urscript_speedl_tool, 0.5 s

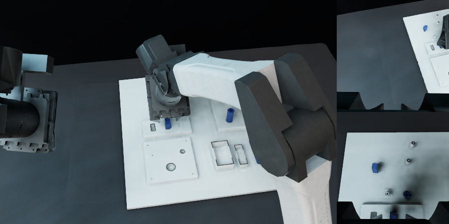R -12 671 551, -8 85 53, 99 1 14, 39. L -232 530 378, 7 79 61, 99 0 -11, 30. Camera 708, -1 76 65, 100 2 0

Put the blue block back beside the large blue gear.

speedl(in_tool([-0.002, 0.003, 0.003, -0.01, 0.00, 0.00]), a=5) # right
rq_move(118) # right
speedl(in_tool([0.000, 0.000, 0.000, 0.00, 0.00, 0.00]), a=5) # left
rq_move(153) # left
